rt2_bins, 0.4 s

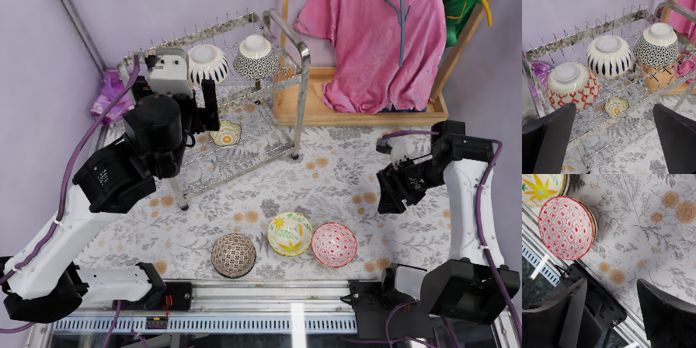R 181 -277 203, 19 49 -85, 66 -70 -26, 54. L 270 155 475, 99 -6 -10, -6 -100 -2, 81. Camera -181 12 965, 50 1 -87, 0 -100 -1

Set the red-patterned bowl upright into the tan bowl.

1 128 128 128 128 128 128 103 128 128 128 128 128 128 26
